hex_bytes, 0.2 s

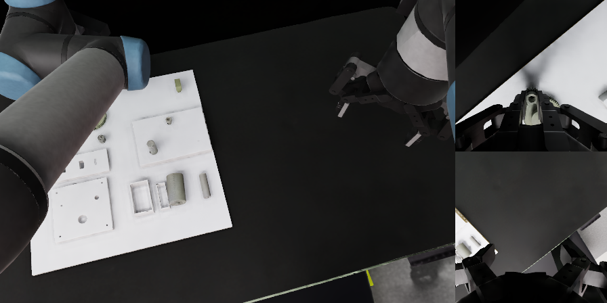R 198 453 245, -1 100 1, 89 2 -45, 85. L -295 714 459, 0 100 -1, 90 0 -43, 14. Camera 760, 0 91 41, 100 0 0

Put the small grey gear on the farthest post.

80080080080080080000180080081A800800800FFF
